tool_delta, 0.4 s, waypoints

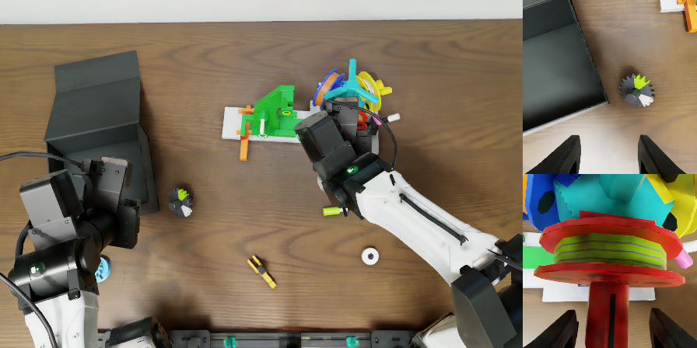R 148 776 343, 22 70 68, 97 -22 -9, 44. L -237 705 193, 9 82 57, 99 0 -16, 34. Camera 915, -2 94 33, 100 2 0

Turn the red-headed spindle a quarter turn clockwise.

R499497499491503493501 L500500500500500500501
